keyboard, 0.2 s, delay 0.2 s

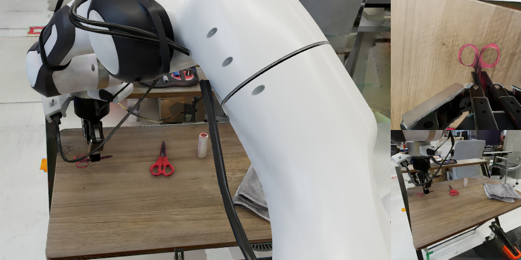R -194 652 888, -1 100 -1, -35 1 94, 7. Camera 704, 3 54 84, 100 -5 0

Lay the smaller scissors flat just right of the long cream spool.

> d28 r4 w10 q5 x7
